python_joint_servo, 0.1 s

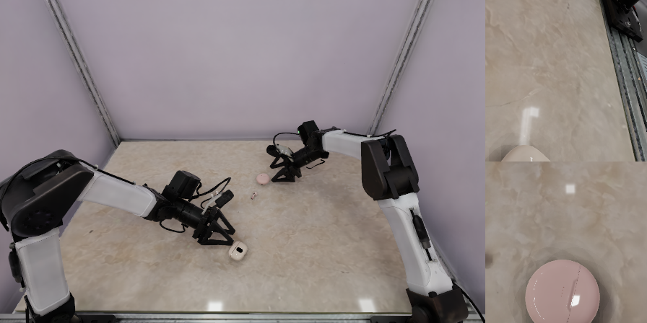R joints 17 144 117 -41 -48 -62, 489 -115 47, 2 78 -63, 100 -1 2, 63. L joints -39 110 52 10 59 4, 214 36 76, -29 -88 -38, -80 0 60, 68. Camera -153 -16 674, 75 2 -67, 1 -100 -2
right.servo_j([0.299, 2.515, 2.045, -0.710, -0.835, -1.089])
right.gripper.move(0.063)
left.servo_j([-0.688, 1.918, 0.902, 0.167, 1.027, 0.078])
left.gripper.move(0.068)

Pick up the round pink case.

right.servo_j([0.297, 2.531, 2.066, -0.741, -0.846, -1.095])
left.servo_j([-0.686, 1.923, 0.903, 0.173, 1.039, 0.074])
left.gripper.move(0.069)
